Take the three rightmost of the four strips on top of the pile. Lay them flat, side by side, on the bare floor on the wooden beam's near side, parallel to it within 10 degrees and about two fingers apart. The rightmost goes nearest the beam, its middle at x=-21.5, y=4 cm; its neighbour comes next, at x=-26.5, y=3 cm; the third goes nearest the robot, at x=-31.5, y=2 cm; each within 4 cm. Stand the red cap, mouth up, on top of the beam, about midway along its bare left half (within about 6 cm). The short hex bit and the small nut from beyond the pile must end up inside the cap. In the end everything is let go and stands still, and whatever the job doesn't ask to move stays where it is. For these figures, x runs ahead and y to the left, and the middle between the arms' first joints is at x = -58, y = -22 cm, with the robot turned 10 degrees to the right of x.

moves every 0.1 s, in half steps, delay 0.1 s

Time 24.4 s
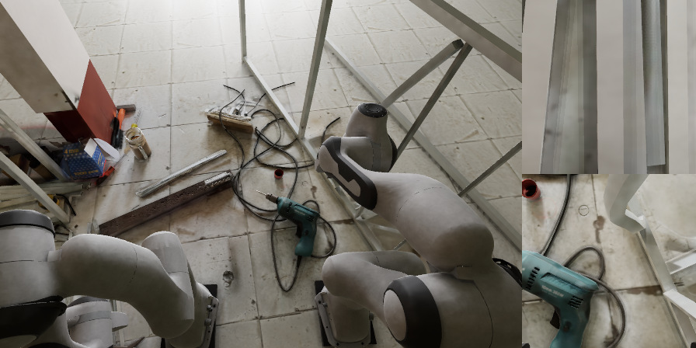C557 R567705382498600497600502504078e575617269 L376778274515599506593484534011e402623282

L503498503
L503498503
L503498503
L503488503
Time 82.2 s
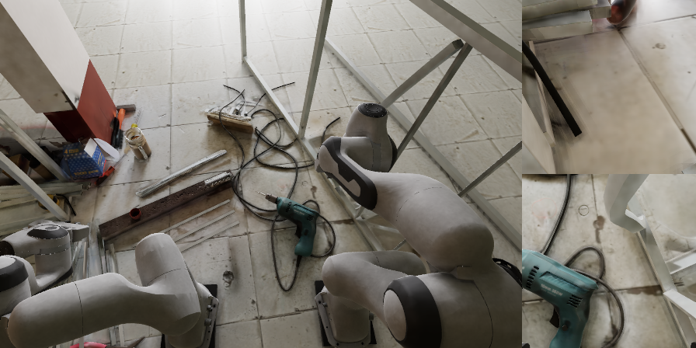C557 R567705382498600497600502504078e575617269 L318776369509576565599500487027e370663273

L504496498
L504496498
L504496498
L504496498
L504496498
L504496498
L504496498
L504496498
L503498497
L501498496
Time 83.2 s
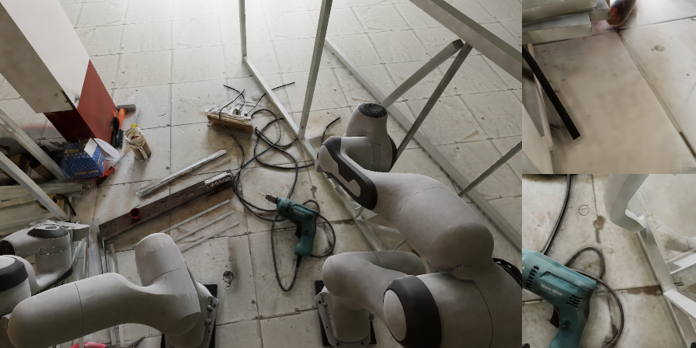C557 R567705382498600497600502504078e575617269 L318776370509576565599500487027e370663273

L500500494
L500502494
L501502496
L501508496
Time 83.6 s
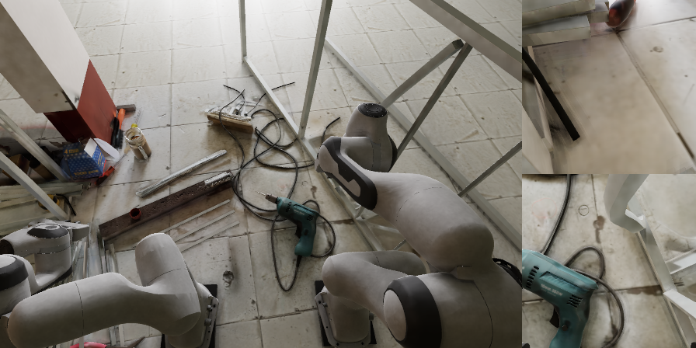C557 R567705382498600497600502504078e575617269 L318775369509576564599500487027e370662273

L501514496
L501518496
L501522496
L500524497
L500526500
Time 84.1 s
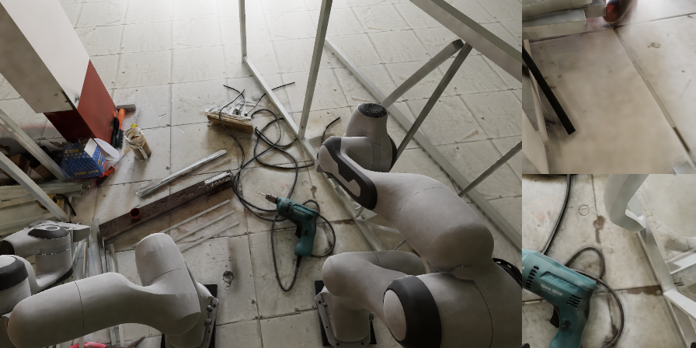C557 R567705382498600497600502504078e575617269 L319776368509577564599499487027e370662273

L497524503
L497520506
L496518507
L496516507
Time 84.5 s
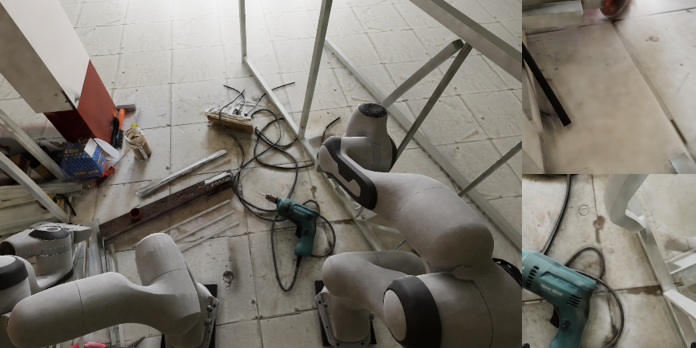C557 R567705382498600497600502504078e575617269 L319777368510577563599499487027e370662273

L496516507
L495516506
L495514506
L493512507
L493510507
L493508507
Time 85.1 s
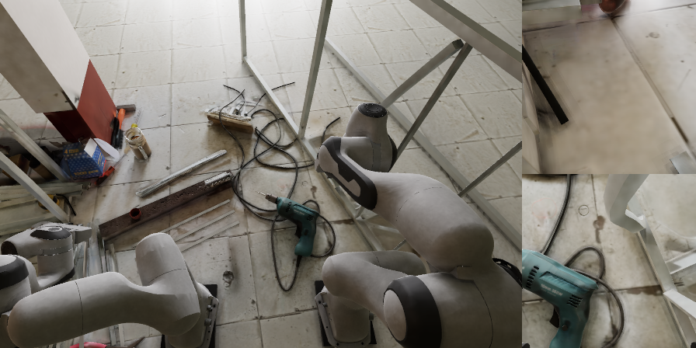C557 R567705382498600497600502504078e575617269 L320778368509577563599499487027e370663274

L493506505
L493502502
L494500500
L497498500
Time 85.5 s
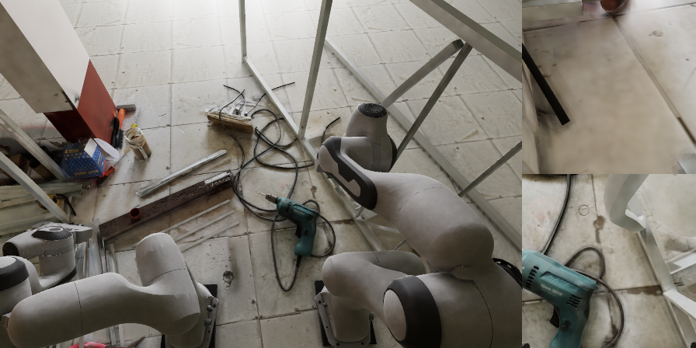C557 R567705382498600497600502504078e575617269 L319779369509576564599500487027e369664274

L497496500
L497496500
L497496500
L497494500
L497494500
L497494500
L497494500500500500473
L497494500500500500473
L500496500500500500489
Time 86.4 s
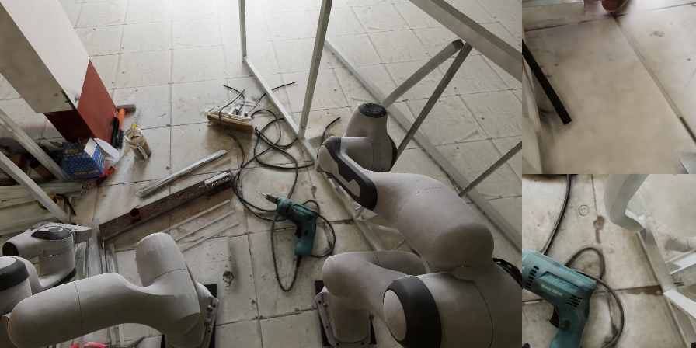C557 R567705382498600497600502504078e575617269 L319779369508576564599500487009e369664274

L501496501501500499493
L504496501501500499493
L504496501501500499493
L504496501
L504496501
L503498500
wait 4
L501488496
L501476493
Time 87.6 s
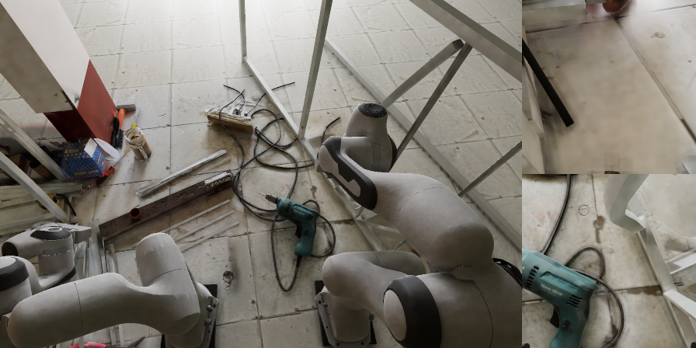C557 R567705382498600497600502504078e575617269 L318779369509576564599500487007e369664273

L502454486
L506438478
L524414468
L542398457494500500494
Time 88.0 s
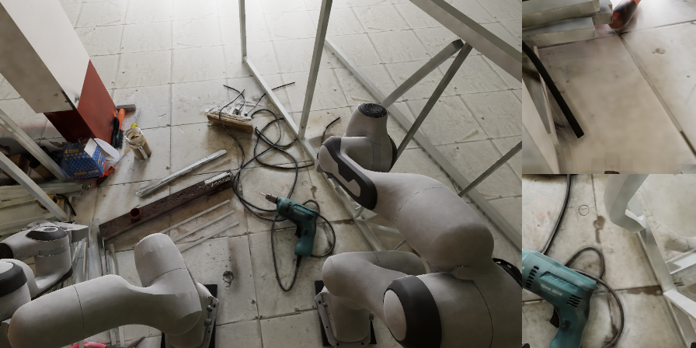C557 R567705382498600497600502504078e575617269 L317774369508574567599500487007e371662271

L579404464474486496494
L613418473456472492494
L650446496439460490494
L670462512427454491494
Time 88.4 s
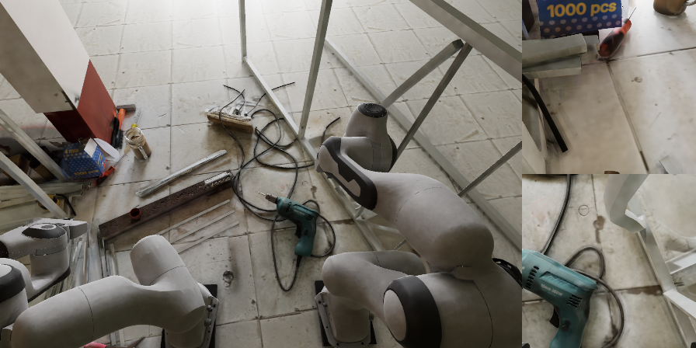C557 R567705382498600497600502504078e575617269 L326762367507576565600495494007e378651271

L675468519422450494494
L655470511424450501494
L602460498441460508494
L578452498451462512494
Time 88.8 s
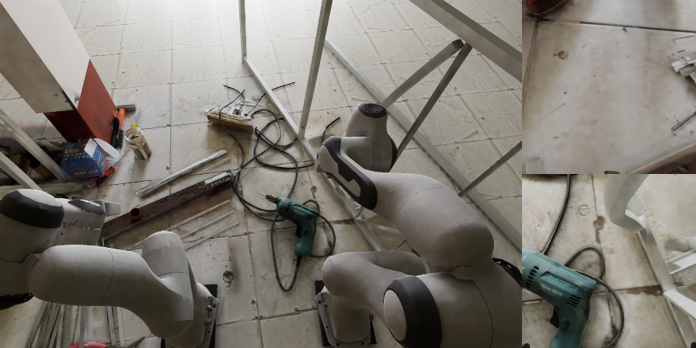C557 R567705382498600497600502504078e575617269 L353762374507592538598486516006e391630298

L553454492465468512494
L578462498459462506494
L587470506459460503494
L596472514456458504494
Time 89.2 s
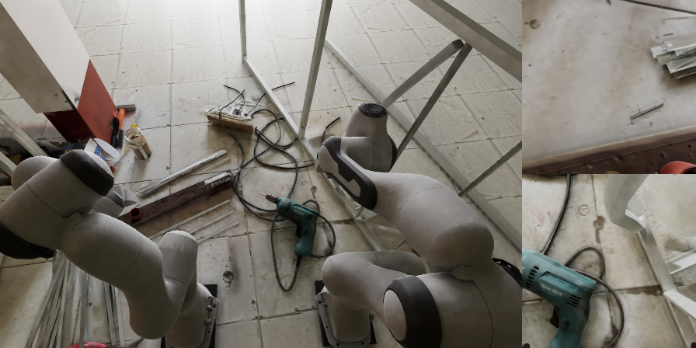C557 R567705382498600497600502504078e575617269 L366760376503598518594491533006e408621315

L577484516468466506494
L552496512482478508494
L517506502493486507494
L494514492497490506494
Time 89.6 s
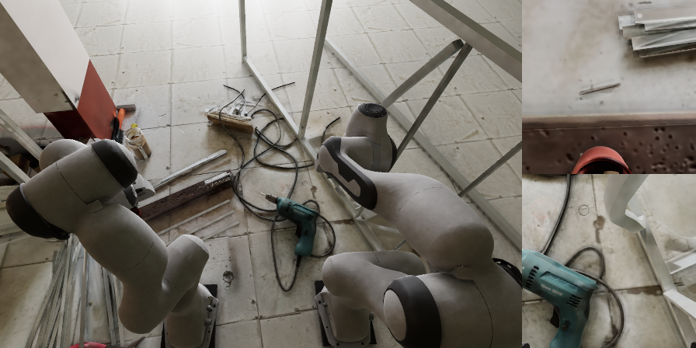C557 R567705382498600497600502504078e575617269 L380762379502600501589498546006e415620322

L485510492500492506494
L487506499503494506494
L489500506505496507494
L491494510505496507494
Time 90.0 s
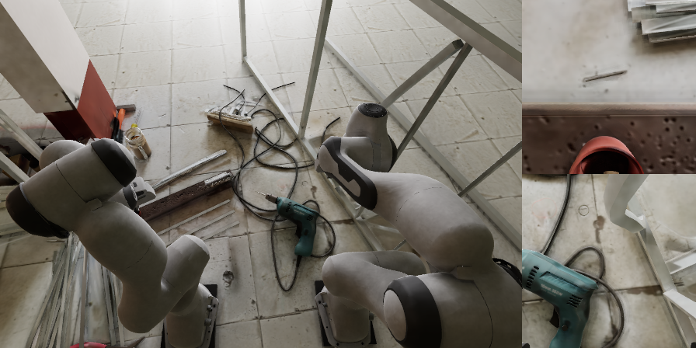C557 R567705382498600497600502504078e575617269 L380764376503600498588499548006e414620323

L491490510505496507494
L489490512505496507494
L492490509503498506494
L495492506
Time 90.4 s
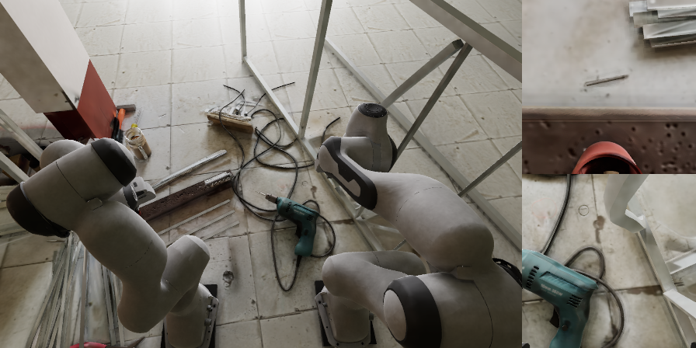C557 R567705382498600497600502504078e575617269 L379764377501600500587499549006e414621323

L496492504
L496494502
L496494502
L497494500
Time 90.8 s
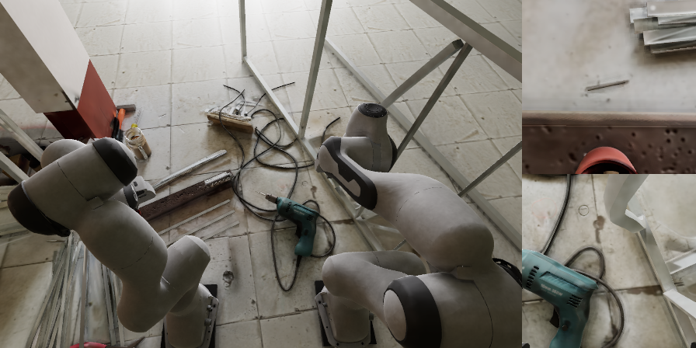C557 R567705382498600497600502504078e575617269 L379764378500600500587500549006e415621323

L499494499
L501496499
L501496499
L501496499
L501496499
L501496499
L503496497
L503498497
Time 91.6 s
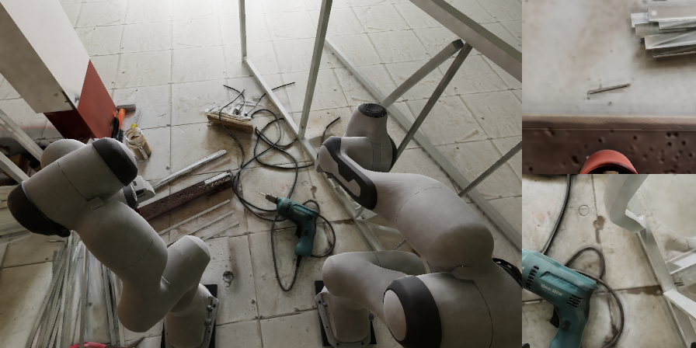C557 R567705382498600497600502504078e575617269 L378763378499600501587500549006e415621323

L503500497
L503500497
hold
hold
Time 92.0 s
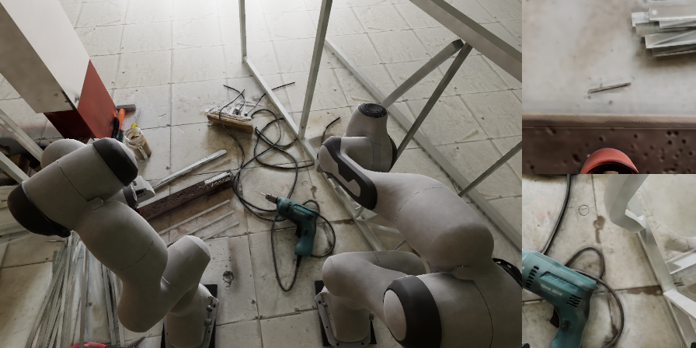C557 R567705382498600497600502504078e575617269 L378763378500600500587500549006e415620323

hold
L501500499500500500514
L501500499500500500513
L501500499500500500512
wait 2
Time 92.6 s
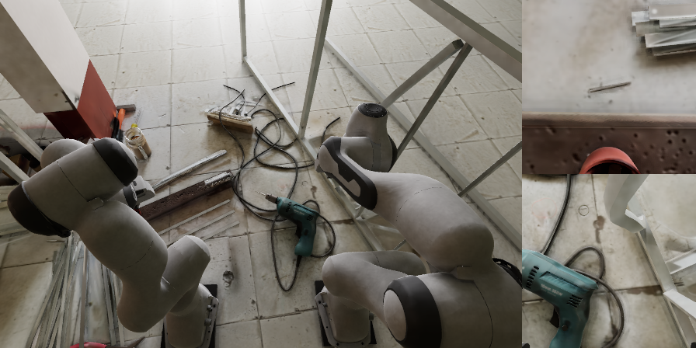C557 R567705382498600497600502504078e575617269 L378763378500600500587500549019e415620323

hold
hold
hold
hold
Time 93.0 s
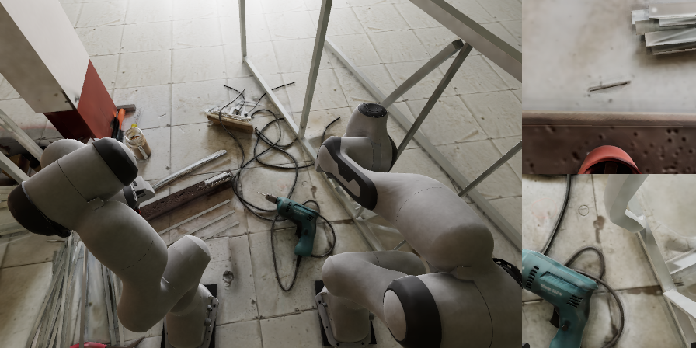C557 R567705382498600497600502504078e575617269 L378763378500600500587500549018e415620323

hold
L500490500
L500482500
L487464496500504500500
L476448491501508499500
L442454480501510499500
L415466471503512497500
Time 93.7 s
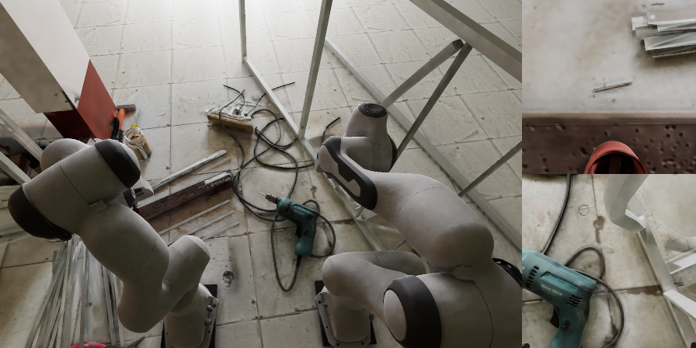C557 R567705382498600497600502504078e575617269 L377759377499600499588501547018e417619320

L385488463503512497500
L364506463503512497500
L350520463503514494500
L341532464503514494500
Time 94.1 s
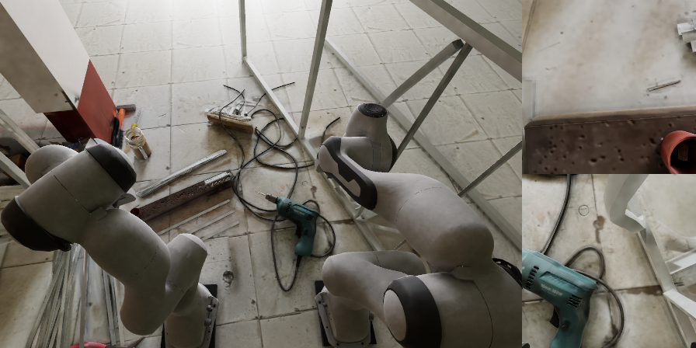C557 R567705382498600497600502504078e575617269 L362753370497600499591503541018e416618316

L337542468501514493500
L336550470501514493500
L334552471501516493500
L332554471501516493500
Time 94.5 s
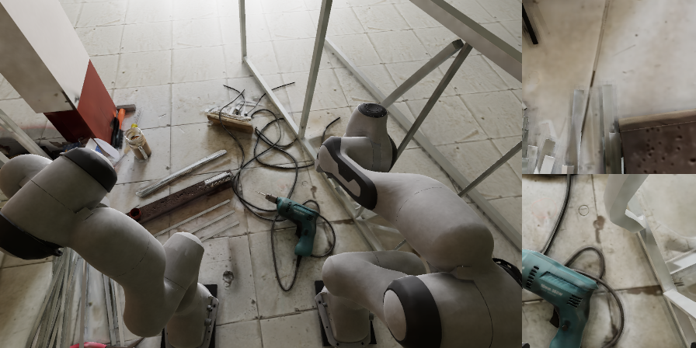C557 R567705382498600497600502504078e575617269 L340753362497600499594503534018e407621314

L333552470503516494500
L336552470503516494500
L354550473503516494500
L372548478503514494500
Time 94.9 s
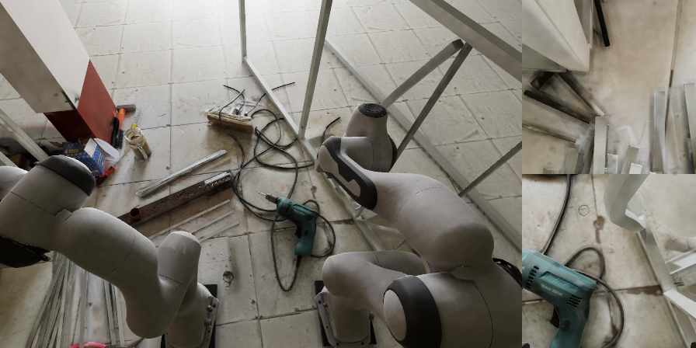C557 R567705382498600497600502504078e575617269 L318756356498600499596502527018e396628313

L402546489501510496500
L425542497501508496500
L452538502503506497500
L468534506503506497500
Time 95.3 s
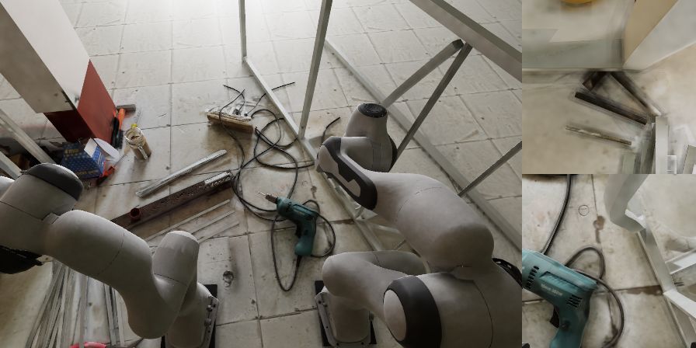C557 R567705382498600497600502504078e575617269 L306758353499600500597501524018e389633312

L478532504
L480530501
L482530502
L482530502
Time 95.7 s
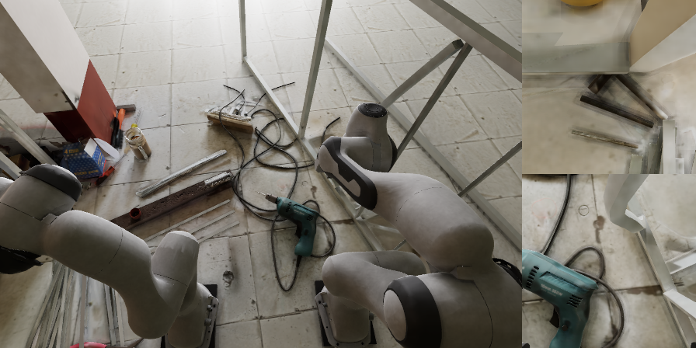C557 R567705382498600497600502504078e575617269 L305758353499600500597502522018e388634312

L483528501
L487524502
L493514502
L497504503
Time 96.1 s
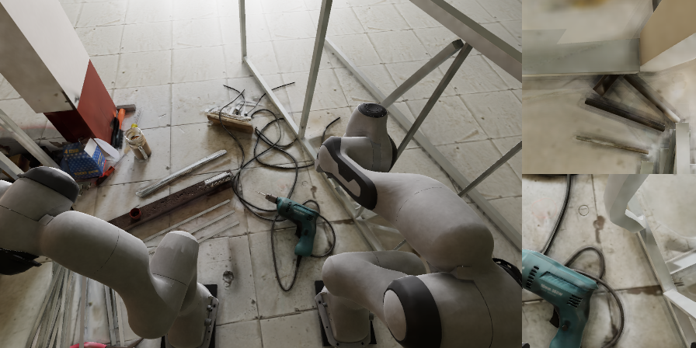C557 R567705382498600497600502504078e575617269 L303762353500600500598500521018e385637313

L500496503
L504490501
L506492503
L507492501
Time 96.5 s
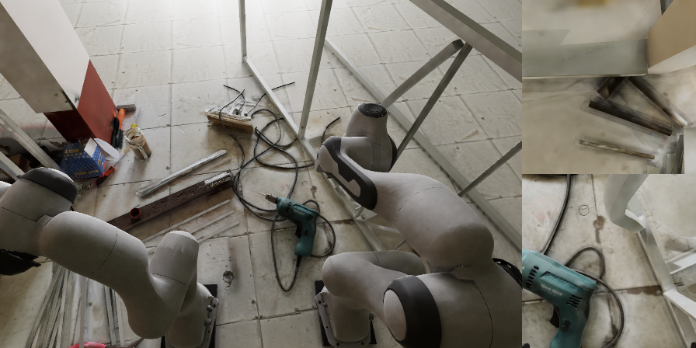C557 R567705382498600497600502504078e575617269 L302763353500600501598500521018e384638313

L507492501
L507492501
L506492500
L506492500
L506494500
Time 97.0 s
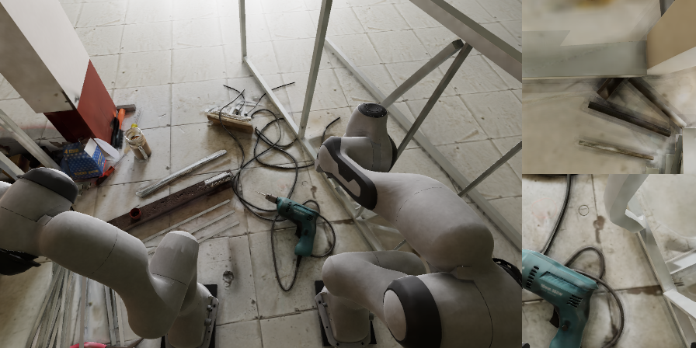C557 R567705382498600497600502504078e575617269 L302762353500600501598500521018e384638313

L507496498
L507498498
L506500497
L506500497
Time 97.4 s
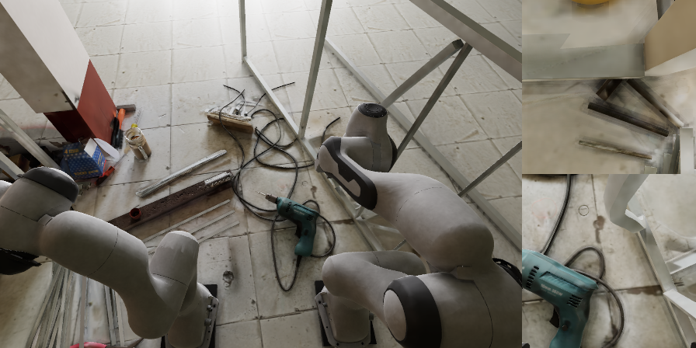C557 R567705382498600497600502504078e575617269 L302762354500600501598500521018e385637313

L503500497
hold
hold
hold
